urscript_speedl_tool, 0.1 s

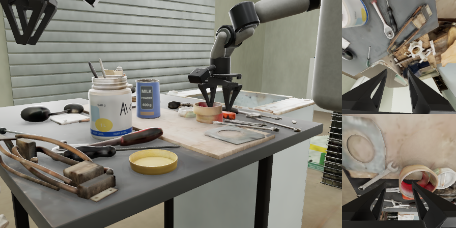R 136 161 819, 1 100 -1, -69 2 72, 60. L -244 -16 519, -18 98 -3, 15 0 -99, 48. Camera 221, 0 22 98, 100 0 0

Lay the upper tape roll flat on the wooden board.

speedl(in_tool([0.005, 0.005, -0.005, 0.00, 0.00, 0.00]), a=5) # right
rq_move(117) # right
speedl(in_tool([0.000, 0.000, 0.000, 0.00, 0.00, 0.00]), a=5) # left
rq_move(114) # left
